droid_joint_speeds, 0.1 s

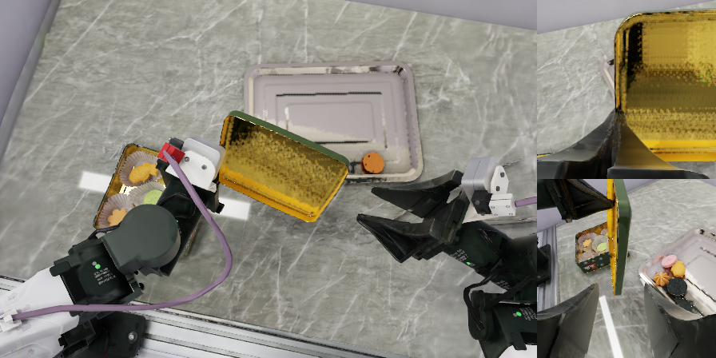R joints 6 67 29 35 -62 14, 266 -120 235, 35 94 -2, 90 -34 -26, 46. L joints -47 65 33 20 -34 -3, 305 112 217, 96 -22 -18, -23 -97 -5, 2. Camera 146 4 767, 23 5 -97, 20 -98 -1

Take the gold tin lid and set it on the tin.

[0.06, 0.18, 0.07, 0.17, -0.08, 0.05, 0.44, 0.01, 0.02, -0.02, 0.11, 0.01, 0.08, 1.00]
